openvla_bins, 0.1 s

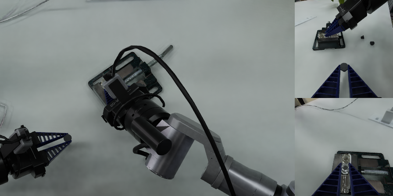R -96 -24 996, -56 -44 70, 74 -64 18, 18. L -196 99 952, 82 -32 47, 48 83 -28, 18. Camera 1012, 0 -26 -96

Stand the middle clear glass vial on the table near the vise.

127 127 125 128 128 128 0 128 128 128 128 128 128 29
